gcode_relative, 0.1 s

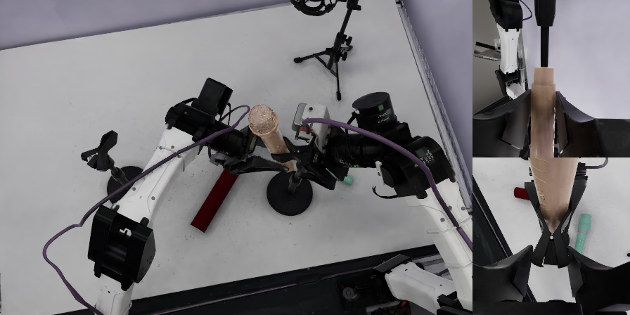R 250 -152 280, 34 68 -65, 87 -49 -6, 50. L 276 -118 232, -47 -79 -39, 87 -50 -2, 32. Camera 13 27 1137, 30 -6 -95, -20 -98 0

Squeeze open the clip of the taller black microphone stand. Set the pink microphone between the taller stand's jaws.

T1 G91 G1 X0.0 Y0.0 Z0.0 A0.0 B0.0 C0.0 S64.3
T2 G91 G1 X0.0 Y0.0 Z0.0 A0.0 B0.0 C0.0 S0.0
